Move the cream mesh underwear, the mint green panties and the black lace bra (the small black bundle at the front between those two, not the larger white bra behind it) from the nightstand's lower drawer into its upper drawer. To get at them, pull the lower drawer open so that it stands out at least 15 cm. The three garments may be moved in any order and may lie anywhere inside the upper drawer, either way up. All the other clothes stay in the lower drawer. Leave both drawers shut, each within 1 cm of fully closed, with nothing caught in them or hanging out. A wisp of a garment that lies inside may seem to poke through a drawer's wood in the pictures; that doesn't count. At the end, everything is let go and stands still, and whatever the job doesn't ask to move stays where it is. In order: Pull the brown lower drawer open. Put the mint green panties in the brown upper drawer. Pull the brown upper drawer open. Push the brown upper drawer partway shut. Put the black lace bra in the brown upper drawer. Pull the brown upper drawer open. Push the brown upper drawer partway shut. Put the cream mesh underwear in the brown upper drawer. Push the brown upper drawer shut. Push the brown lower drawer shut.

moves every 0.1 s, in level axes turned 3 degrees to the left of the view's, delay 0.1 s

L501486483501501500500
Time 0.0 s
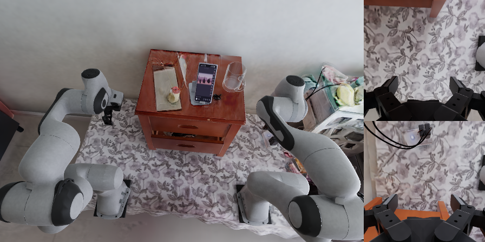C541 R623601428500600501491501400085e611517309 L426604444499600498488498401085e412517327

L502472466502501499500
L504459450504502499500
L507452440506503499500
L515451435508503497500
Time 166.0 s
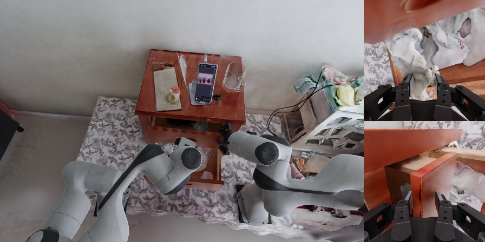C541 R556577399479581555487553416036e682547327 L502599378480594527588529463035e417549292

hold
hold
hold
hold
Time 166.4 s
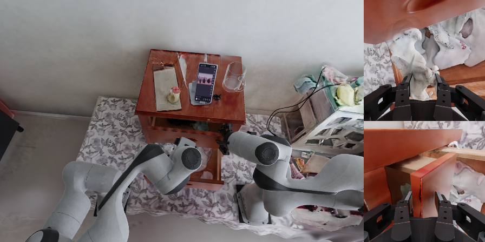C541 R556577399479581555487553416036e682547327 L501598379480594528588530463035e417549293

hold
L501481499499497497490
L500462498497495494490
L500444498496493491490
L501434498495492489490
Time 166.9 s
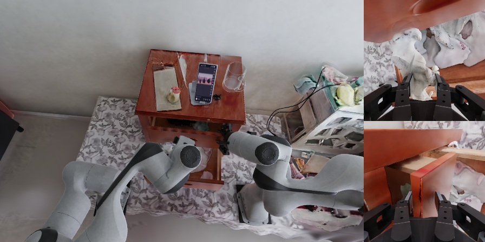C541 R556577399479581555487553416036e682547327 L501593378481595526590527466035e416548293

L501432500495491489490
L502432501495491490490
L503432505496491491490
L504431508496492492490
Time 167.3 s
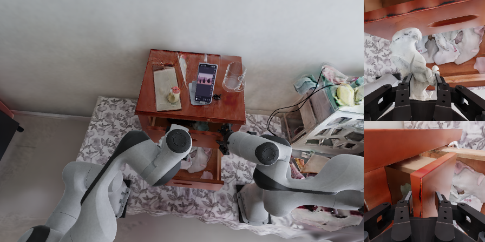C541 R556577399479581555487553416036e682547327 L500573378491597521595515473035e416545295

L504430511496492492490
L504429513495493493490
L504431514495494494490
L504433513496494494490
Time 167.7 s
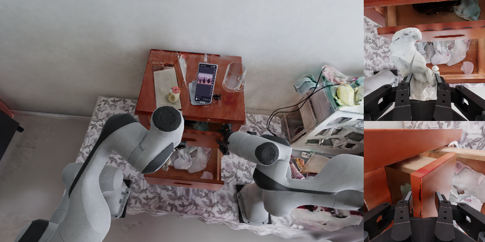C541 R556577399479581555487553416036e682547327 L499553381498598517598506481035e419539300

L505450510497496496490
L506466505497498497490
L506482501
L505491498
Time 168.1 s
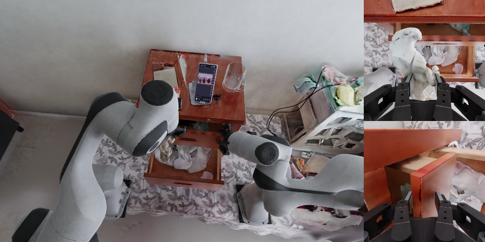C541 R556577399479581555487553416036e682547327 L499539385502599514599500485035e422532306

L504495497
L503497497
L503497497
L503498498
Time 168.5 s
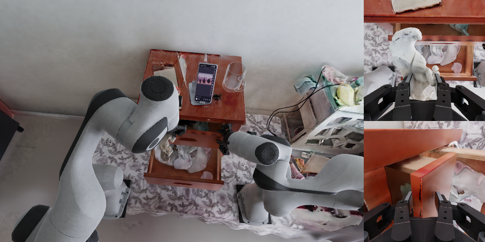C541 R556577399479581555487553416036e682547327 L500537385502599513599500485035e423531308

L503498498
L503499499
L502500499
L502501500
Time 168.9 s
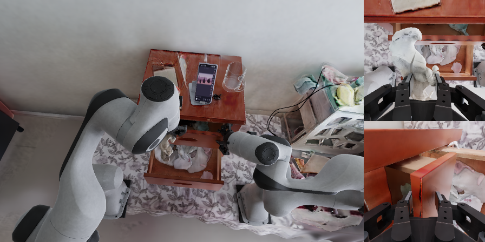C541 R556577399479581555487553416036e682547327 L500537384502599513599500485035e423531308

hold
hold
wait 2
R498500489
R496500478
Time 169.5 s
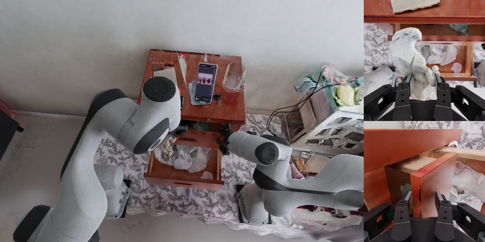C541 R556577399479581555487553416036e682547327 L500537384502599513599500485035e424531308

R494500464
R493500452
R492501449
R492501446497498502500
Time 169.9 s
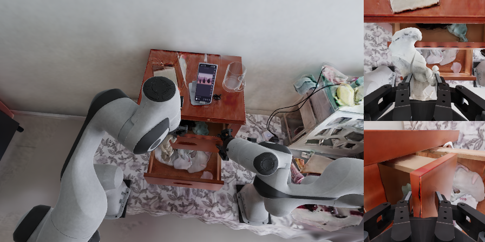C541 R555577391481580557487555418036e682547328 L500537384502599513599500485035e424531308

R492501445497498502500
R493501449497499502500
R492501448497499501500
R492501447497499501500
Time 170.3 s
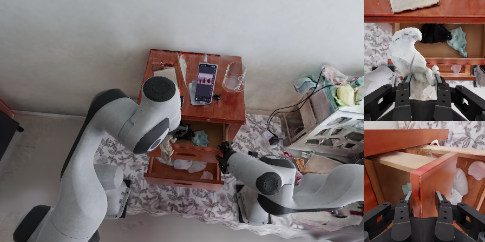C541 R553576378480579557487556418036e683548330 L500537384502599513599500485035e424531308

R493502450496499500500
R493502449496499500500e494492498
R492503449496499499500e492489496
R494503461496500499500 L496515502
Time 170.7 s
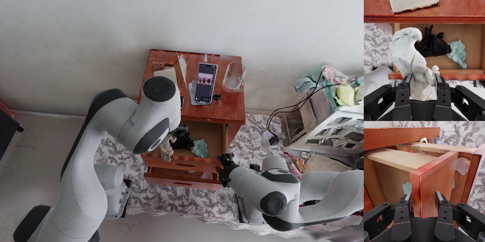C541 R551576365478579557486556418036e683548331 L500537384502599513599500485035e424531308

R496504473496500498500 L494529504
R498504484496500498500 L492538505
R498504489496500498500 L492546507
R498504490496500499500 L492550506503500499490
